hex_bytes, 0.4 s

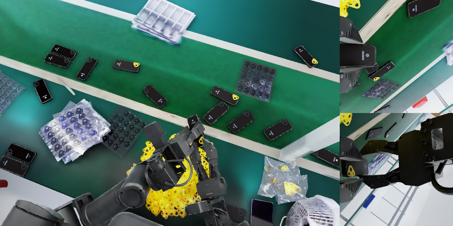R 103 835 220, -21 -3 98, 79 -60 15, 34. L 83 841 280, 42 63 66, 75 -64 14, 46. Camera 950, 0 93 37, 100 0 0

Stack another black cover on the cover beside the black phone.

7FF8028087F47F37EDDCE7FD8107FC7F57F97FDFE9
